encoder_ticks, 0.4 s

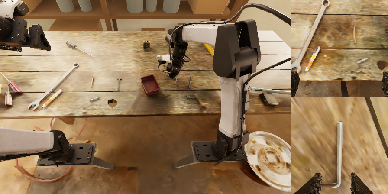R joints 19 128 102 -65 0 -41, 399 -172 27, -3 -1 -100, 86 -50 -2, 35. L joints 12 77 98 -85 6 11, 274 351 300, 45 -1 -89, 0 -100 1, 94. Camera -83 1 556, 54 -2 -84, -2 -100 1
2261,3504,3207,1307,2046,1576,35,2186,2928,3165,1086,2121,2168,94

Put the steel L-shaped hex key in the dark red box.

2260,3514,3172,1364,2044,1576,34,2186,2928,3165,1086,2121,2168,94
